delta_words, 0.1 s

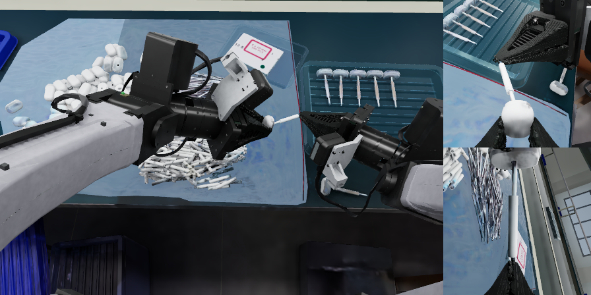R 140 466 274, -78 17 60, 13 -89 43, 1. L 59 442 240, 86 50 14, 27 -21 -94, 19. Camera 557, -1 91 42, 100 1 0

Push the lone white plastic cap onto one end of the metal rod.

R left 3 up 2 near 3 ccw 1 tipleft 1 close 1 L left 4 down 3 away 11 tipaway 2 ccw 2 tipleft 2 close 19
